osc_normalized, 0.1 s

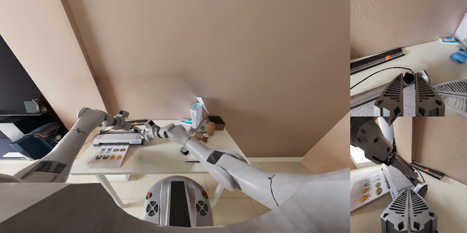R 371 291 81, 45 75 -48, 86 -51 0, 0. L 429 350 107, 66 -23 -71, -33 -95 0, 41. Base. Camera -236 22 614, 86 -1 -51, -1 -100 0

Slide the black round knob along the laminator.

[0.000, 0.000, 0.000, 0.000, 0.000, 0.000, 1.00, -0.002, -0.034, -0.001, -0.004, 0.001, -0.003, 0.31, 0.000, 0.000, 0.000]
